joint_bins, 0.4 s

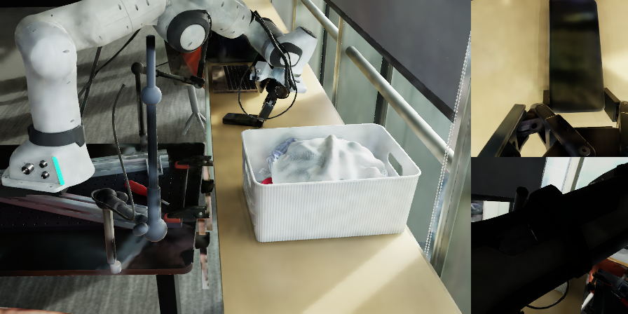R joints 30 73 15 -53 3 107 45, 500 491 13, -41 7 -91, 16 99 0, 64. Camera 473 -1150 742, -3 88 -47, 100 3 0

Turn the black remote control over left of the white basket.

121 88 119 69 123 164 121 69
